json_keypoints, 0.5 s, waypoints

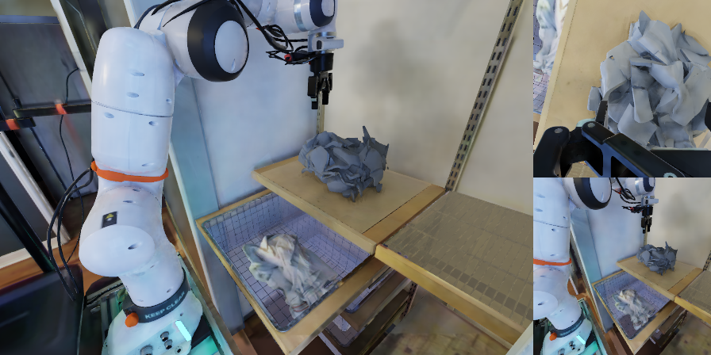R 646 93 283, 0 -1 -100, 96 29 0, 88. Camera 11 -432 428, 52 72 -45, 79 -61 -7
{"arm": {"points": [645.5, 93.8, 403.1, 594.2, 77.5, 283.1, 697.4, 108.8, 283.1]}}

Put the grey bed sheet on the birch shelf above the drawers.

{"arm": {"points": [650.4, 94.5, 401.8, 598.8, 79.6, 281.7, 702.3, 111.2, 282.0]}}
